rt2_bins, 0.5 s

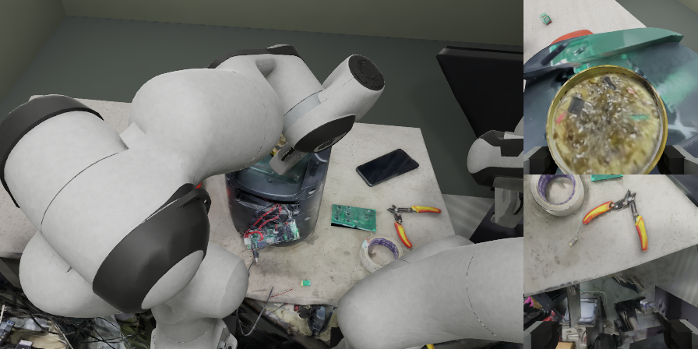R 324 -442 181, 0 0 -100, 98 -20 0, 77. L 318 5 293, 22 33 -92, 82 -57 -1, 70. Camera -315 5 971, 64 8 -77, 12 -99 0

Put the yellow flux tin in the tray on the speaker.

0 128 128 128 128 128 128 0 142 143 120 128 128 126 40
